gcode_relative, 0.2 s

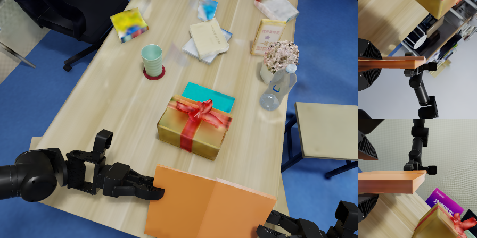R 259 -158 115, 1 100 -1, 71 -2 -71, 53. L 251 106 129, 7 -99 -8, -71 -10 70, 10. Camera 160 24 750, 44 14 -89, 31 -95 0

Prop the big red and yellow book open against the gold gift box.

T1 G91 G1 X-0.4 Y2.8 Z-0.1 A-0.1 B0.2 C0.3 S12.1
T2 G91 G1 X0.0 Y0.0 Z0.0 A0.0 B0.0 C0.0 S0.0
